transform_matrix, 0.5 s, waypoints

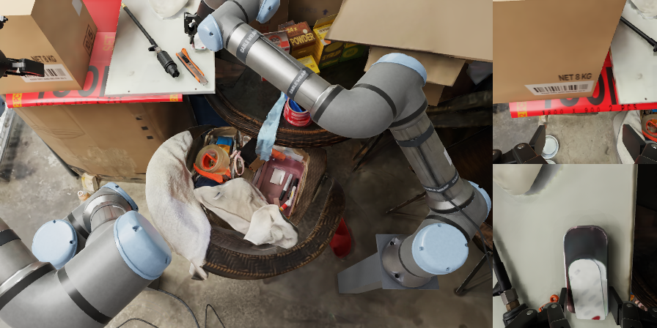R 631 155 261, -2 39 -92, 8 -92 -39, 50. L 373 538 438, 48 0 -88, -1 -100 -1, 88. Camera -170 -14 1137, 40 2 -92, 1 -100 -1
right matrix: 0.996 0.081 -0.022 0.631 0.083 -0.919 0.385 0.155 0.011 -0.386 -0.923 0.261; gripper: 0.050
left matrix: 0.878 -0.009 0.479 0.373 -0.011 -1.000 0.001 0.538 0.479 -0.006 -0.878 0.438; gripper: 0.088

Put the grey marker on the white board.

right matrix: 0.996 0.083 -0.022 0.631 0.085 -0.918 0.388 0.151 0.012 -0.388 -0.921 0.277; gripper: 0.062
